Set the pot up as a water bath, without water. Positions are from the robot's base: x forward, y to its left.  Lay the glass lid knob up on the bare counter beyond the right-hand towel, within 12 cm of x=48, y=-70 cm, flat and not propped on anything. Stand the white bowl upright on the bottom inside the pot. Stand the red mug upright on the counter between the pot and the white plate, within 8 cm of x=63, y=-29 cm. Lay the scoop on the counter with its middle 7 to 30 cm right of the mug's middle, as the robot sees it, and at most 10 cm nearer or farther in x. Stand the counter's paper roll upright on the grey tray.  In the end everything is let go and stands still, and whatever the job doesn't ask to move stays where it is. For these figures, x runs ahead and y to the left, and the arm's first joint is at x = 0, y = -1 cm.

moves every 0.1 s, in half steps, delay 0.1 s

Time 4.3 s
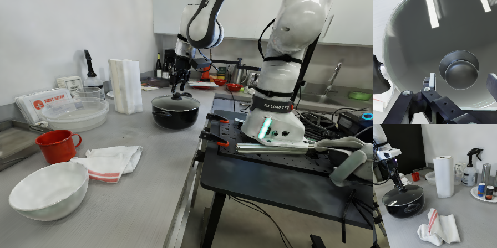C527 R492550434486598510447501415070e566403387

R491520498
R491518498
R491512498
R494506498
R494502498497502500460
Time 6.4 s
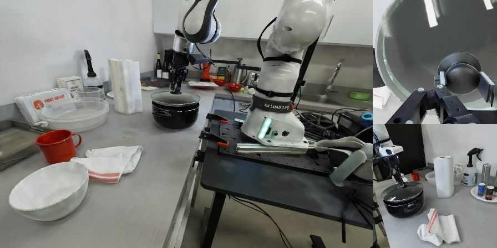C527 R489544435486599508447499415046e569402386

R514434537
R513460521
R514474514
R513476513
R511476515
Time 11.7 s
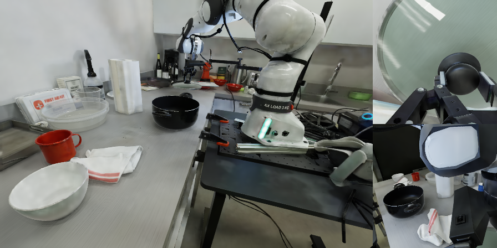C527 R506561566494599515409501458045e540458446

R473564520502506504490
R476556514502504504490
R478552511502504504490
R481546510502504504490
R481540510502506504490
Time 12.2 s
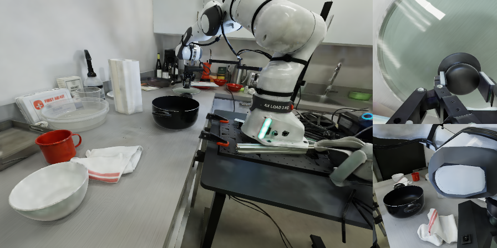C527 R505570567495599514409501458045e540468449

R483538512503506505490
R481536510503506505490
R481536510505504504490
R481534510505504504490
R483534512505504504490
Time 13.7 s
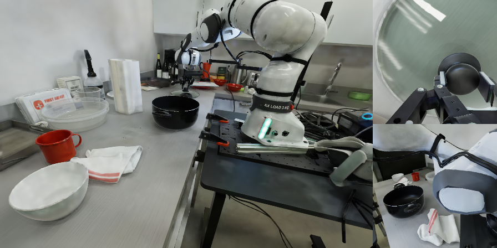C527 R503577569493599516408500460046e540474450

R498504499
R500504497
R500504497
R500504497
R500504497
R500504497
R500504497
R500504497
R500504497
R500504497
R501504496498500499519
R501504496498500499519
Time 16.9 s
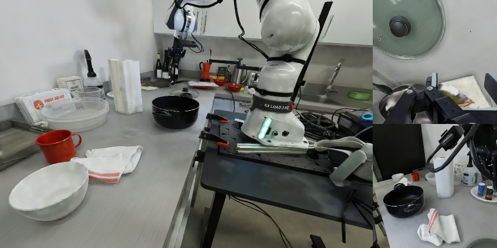C527 R478523545480595524421499439065e538429425

R458422390506474502500
R460434394506476502500
R462452396504474501500
R459462396503472500500
R456474393503470500500
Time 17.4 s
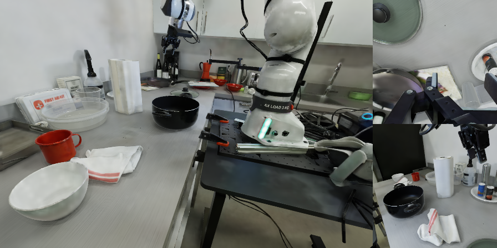C527 R467510530474593525429499430065e542419415

R454482395503470500500
R453490394503470500500
R453494394503470500500
R453496394503470500500
R454496395503470500500
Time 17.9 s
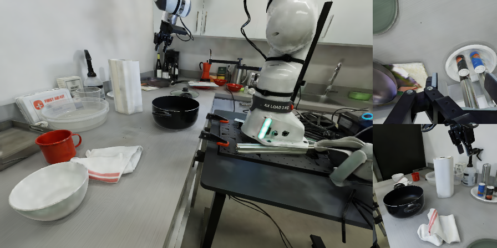C527 R456507515469593522440499420065e543415409

R454496395503472500500
R454494395503472500500
R453494397503472500500
R453494397503470500500
R453494397503470500500
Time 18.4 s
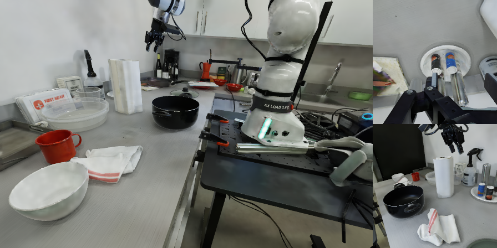C527 R445507500465592517451498413065e543413405

R455494398504470501500
R453494399504472501500
R455494398503472503500
R455494398502472501500
R453494399502472501500
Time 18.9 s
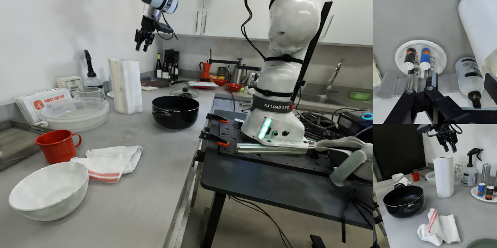C527 R434507485462592513464499407065e542413402

R470494423502478501500
R473494429503478503500
R477494434503480503500
R477496434502480501500
R485496443502484501500
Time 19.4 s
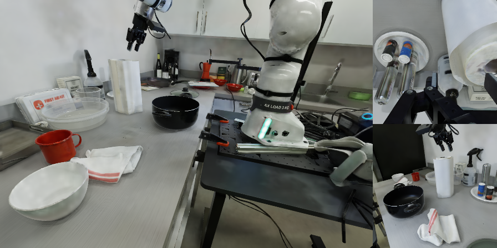C527 R426507474460591510474499403065e541413400

R486496447502484501495
R488496451502486501495
R488496454502486501500
R490496455502486501500
R490496458502488501500
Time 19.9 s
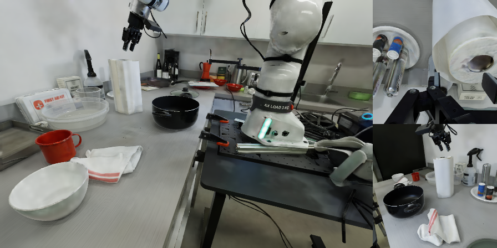C527 R422507468460591508479500402059e541413399

R491496461502488501500
R492496462502488501500
R492498462502488501500
R494498466502490501500
R497498472502490501500
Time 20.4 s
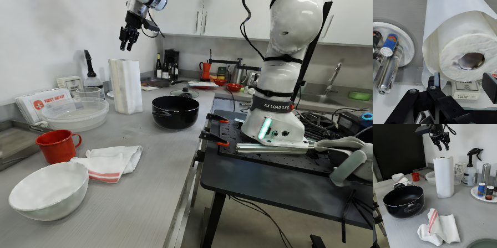C527 R420507465459591507482500402059e540413399

R499498476500492500500
R502498478500492500500
R502498478500492500500
R502498478500492500500
R502498481500494500500
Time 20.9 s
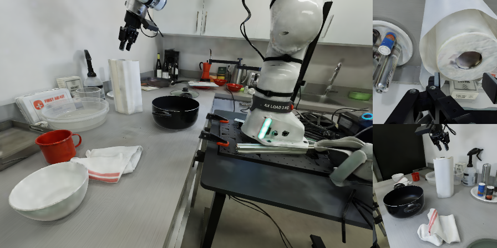C527 R419507464459591507483500401059e540413398

R504498485
R508496491
R508496496
R507496498
R504498501
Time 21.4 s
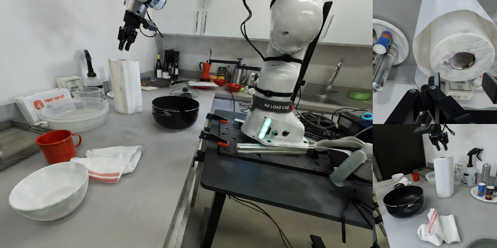C527 R419507462459591506486500401059e541412398

hold
hold
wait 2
R481506479500510500500
R463512459500520500500
R449518440500530500500
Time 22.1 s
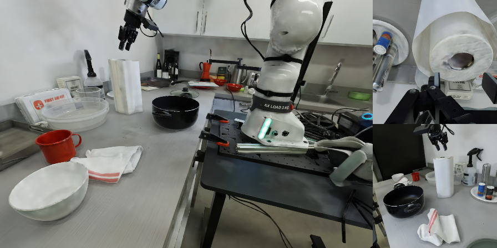C527 R419507461459591506484499401059e541412397

R439524432501534498500
R453522453503526500500
R470534483504518498500
R488546508504512498500
R496554520504510498500
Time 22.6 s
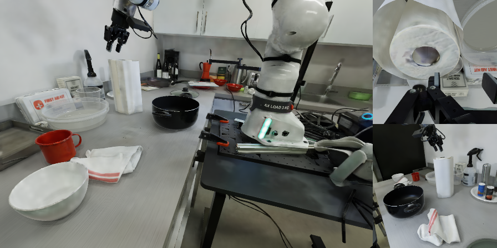C527 R412509449459591510472498404059e538413394

R496556520504508498500
R494548513504506498500
R492540509
R492532509
R491526508
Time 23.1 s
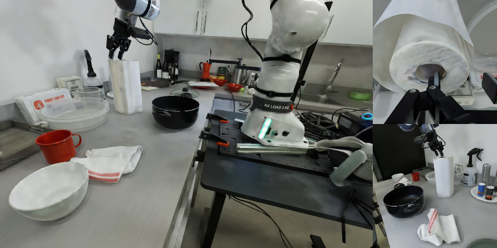C527 R412517450460591512470499405059e535415395

R491526508
R492526506
R492528506
R491524505
R491516505
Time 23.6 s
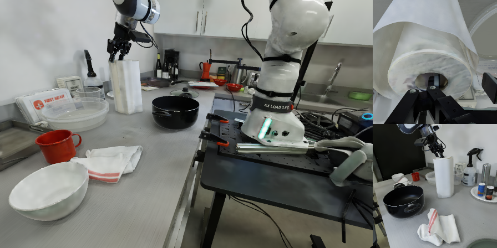C527 R413521451460591512470499405059e534416396

R491510505
R491508505
R491506505
R491506505500504500466
R492506504501504498466
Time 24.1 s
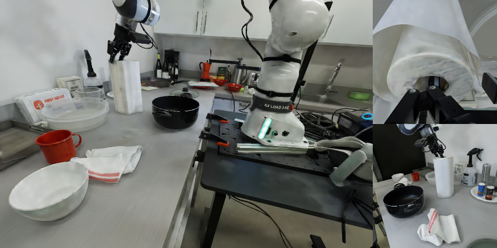C527 R413522451460591512470499405058e533416396

R492504504501502498469
R492502504503500500480
R493502505501500498490
R497502503
R497502503
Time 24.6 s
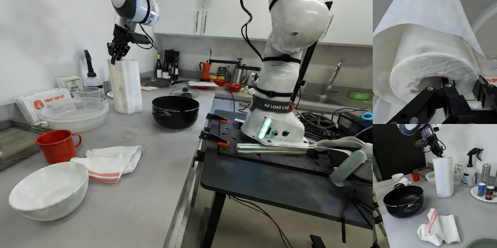C527 R412522451460591513469500405028e532416396

hold
hold
hold
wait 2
R503502500
R503490500
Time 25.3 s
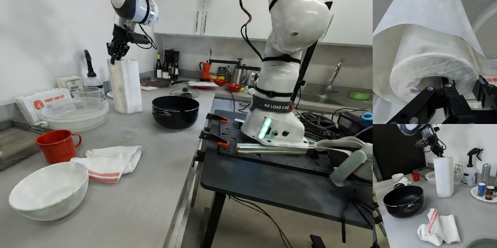C527 R411522451460591513468500405028e532417396

R503478500
R501466498
R501452498
R500416497
R502384494
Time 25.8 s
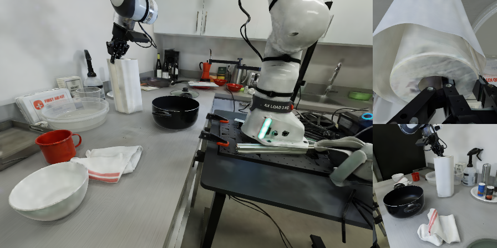C527 R410521452461591513469501405028e532416396

R505358491
R509344486
R503348471
R496358455
R496400458
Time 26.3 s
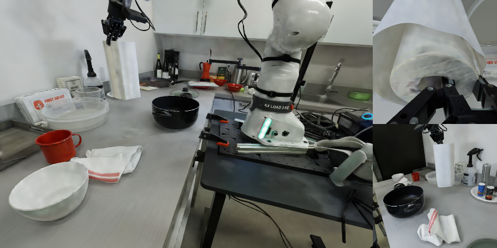C527 R409499451461591514469501405028e537413393

R500440469
R506470484
R509484495
R511484496
R509484495
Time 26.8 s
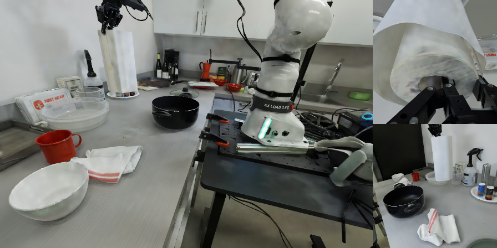C527 R408491448461591513469500405028e540411392

R508484494
R508486494
R506490492
R505494494
R505500494
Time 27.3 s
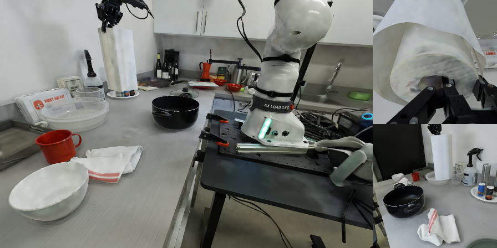C527 R408489447461591513468500405028e541411391

R504504495
R501506496
R500504497
hold
hold
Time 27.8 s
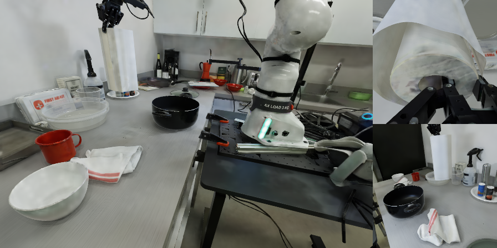C527 R409489447461591513469500405028e541410391

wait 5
R483500476500496503500
R470500449500490503500
R457502426500486503500
R451504415500484500500
R448506416500484500500
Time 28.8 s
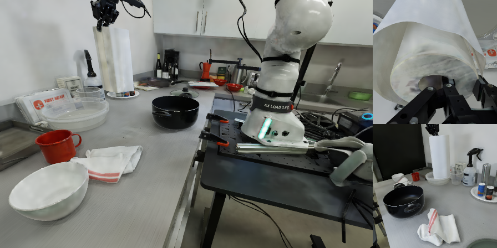C527 R405489439460591511473500404028e541410390

R446508421500484500500
R443508424502484501500
R438508428503484500500
R435508428503484500500
R432510428503484500500
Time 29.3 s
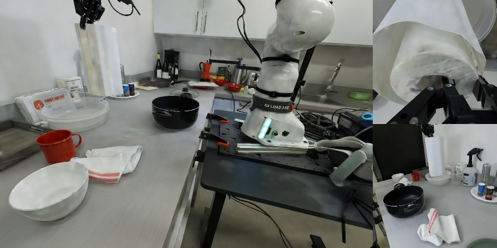C527 R399489421458591506483499401028e539411387

R432510428501484498500
R433510427501484498500
R435510428501484498500
R436510427503482497500
R436510427503482497500
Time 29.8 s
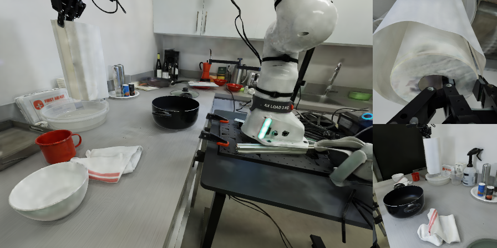C527 R389489405457590502493498400028e534414385

R437510425503482497500
R436510424504482495500
R436512424504480495500
R436512424504480495500
R435512425503480497500
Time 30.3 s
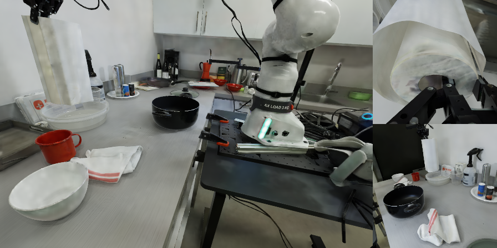C527 R381490389457590498503499400028e527417383

R435512425503480497500
R433512424503480497500
R433512424503480497500
R433512421503478497500
R433514421504478495500
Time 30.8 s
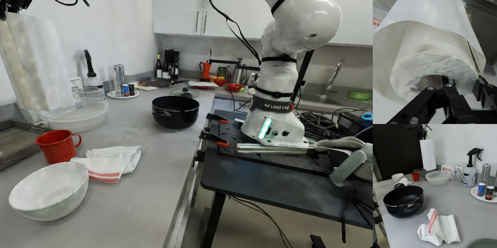C527 R373490373457590493513498401027e520424380

R433514421505478497500
R430518421504478498500
R430524421504478498500
R433538424504478498500
R435552428503478500500
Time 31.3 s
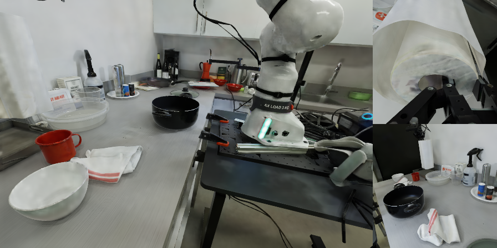C527 R364491357459590489523498403027e511433376

R440570438503484500500
R445582447503488500500
R455594457504492498500
R464594468504494501500
R472572480504494501500
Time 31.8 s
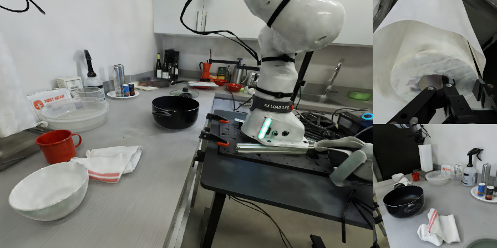C527 R357503346460591486529498404027e502447371

R476560485504496501500
R476550488
R476546488
R479544488505496504500
R479540491505498504500
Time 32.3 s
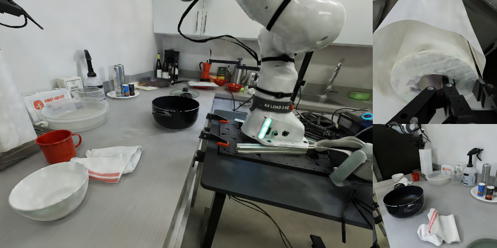C527 R355513343462591485530497405027e499454370

R482536493505498504500
R483532496
R484530497
R486530499
R486528499
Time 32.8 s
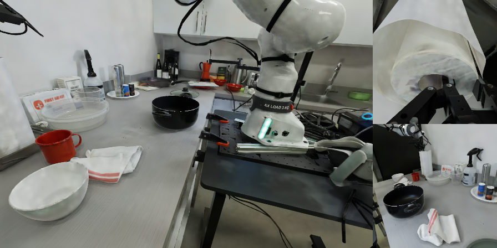C527 R355518343462591485530497405027e499456369

R487526500
R488522498
R488518498
R490516500
R490514500
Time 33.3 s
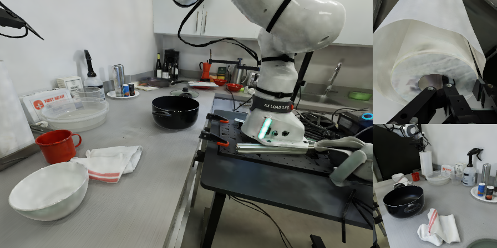C527 R354520342461591485530498405027e498457369

R490514500
R490514500
R490514500
R490510500
R493508502
R495508503
R499508504
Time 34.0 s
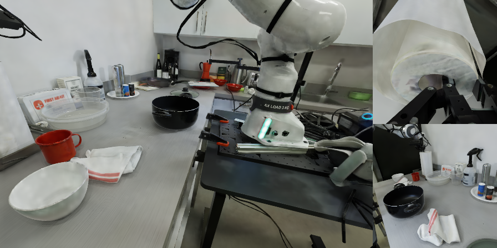C527 R353520342460591487531500405027e498459368

R501508506
R502508504
R503508505
R503506505500498500531
R505506504500498497531
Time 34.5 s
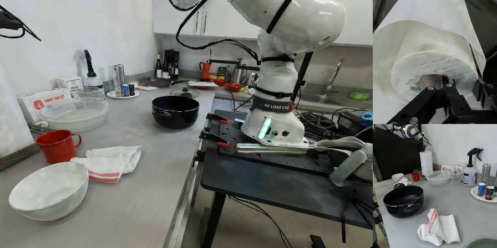C527 R352520342460591487531500405029e497460368

R505506504498498499528
R504500501498500499518
R503492497497500500508
R504488495
R504488495
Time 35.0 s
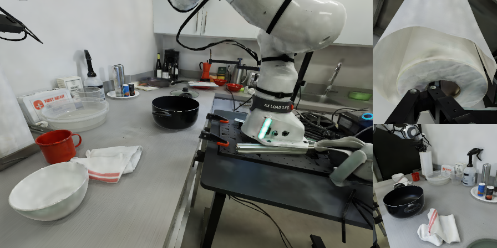C527 R352523343460591487531500405058e497461368

R507490495
R507492495
R507494495
R507498498
R507502498
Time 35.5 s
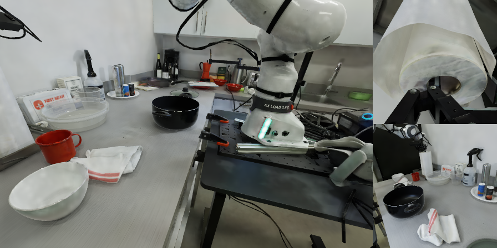C527 R352521342459590487531500405058e497460369

R506504499
R503502500
hold
hold
hold
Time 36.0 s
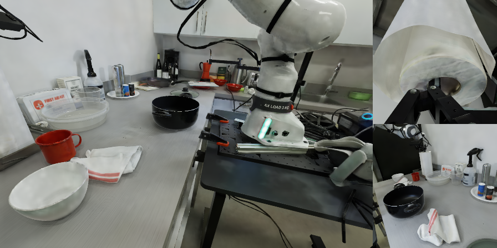C527 R353521342460591486531499405058e498459369

R504472501
R509444502
R520422501
R531412500
R559438491502502491500
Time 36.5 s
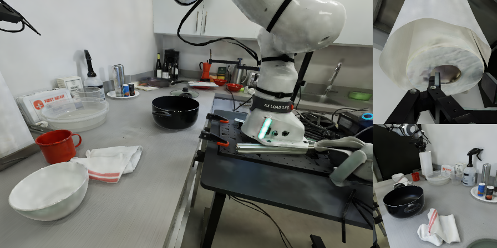C527 R353514342458590486531499405058e499455369

R581466484504506485500
R600496476505508481500
R608510473505512481500
R610516474507514482500
R607516480508516484500
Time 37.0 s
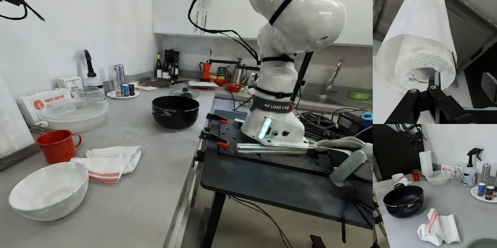C527 R365508337464592486530497405058e506441369

R602522486510516488500
R597526489512516489500
R590536491510508488500
R584544492506498487500
R573552493503492487500
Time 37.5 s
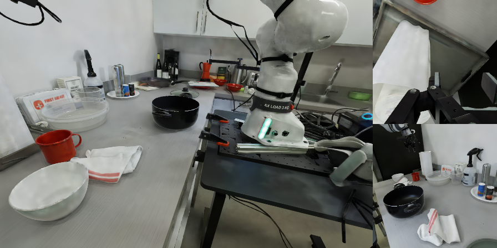C527 R383514331474596490526496403058e514430367

R566558492501490486500
R560562487499486486494
R555564483496484486494
R552564484496482486494
R551564482495482488500
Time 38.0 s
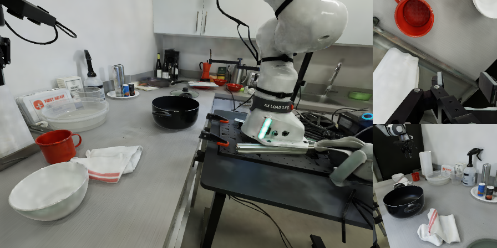C527 R397526329486598489533494406052e517427367

R549564481495484488500
R548564480493484486500
R545566480494484485500
R541568479494482485500
R538568479494484485494
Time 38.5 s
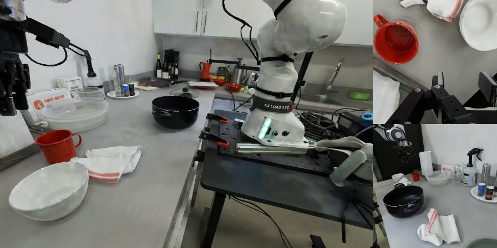C527 R409539325497599485542487410051e516427368

R531562481495486488494
R524552483496488489500
R509534489496492492500
R505526491497494495500
R502522491497494495500
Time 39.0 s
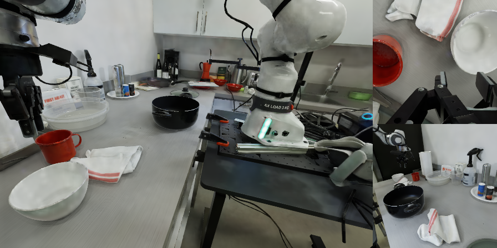C527 R417549323506598483548482414045e514430368

R502522491497494495500
R502522491498496493500
R499522492498496493500
R499520492498496493500
R498520493497496495500
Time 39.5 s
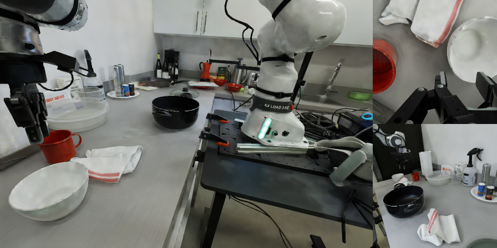C527 R420552322509598483550480416045e513431368

R498518493497496495500
R495514496
R493508496
R490504497
R487504497
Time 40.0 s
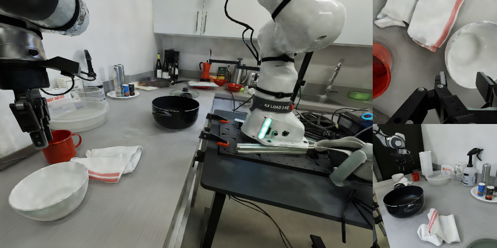C527 R422554321511598482552479417045e513432368

R487502497
R487504497
R487502497
R487502497
R490502497
R493502496
